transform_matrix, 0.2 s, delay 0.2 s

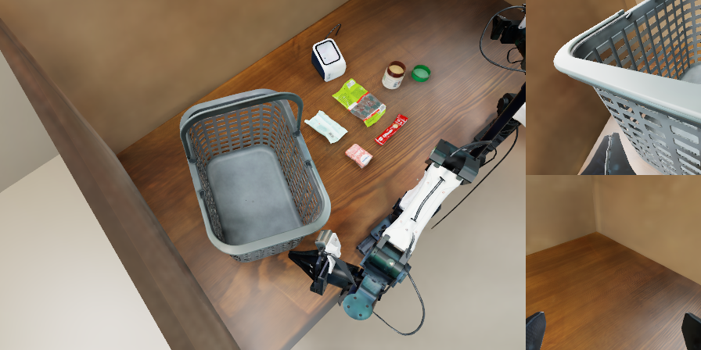R 209 -432 243, 74 -65 -18, -66 -75 0, 95. L 88 615 260, 90 40 -19, 33 -89 -31, 0. Camera -71 844 1190, 35 -30 -89, -65 -76 0
right matrix: 0.133 -0.657 0.742 0.209 -0.119 -0.754 -0.646 -0.432 0.984 -0.002 -0.179 0.243; gripper: 0.095
left matrix: 0.288 0.333 0.898 0.088 -0.213 -0.892 0.399 0.615 0.934 -0.306 -0.186 0.260; gripper: 0.000

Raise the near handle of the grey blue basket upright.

right matrix: 0.132 -0.657 0.742 0.209 -0.120 -0.754 -0.646 -0.432 0.984 -0.004 -0.178 0.243
left matrix: 0.265 0.312 0.913 0.092 -0.240 -0.895 0.376 0.616 0.934 -0.319 -0.162 0.261
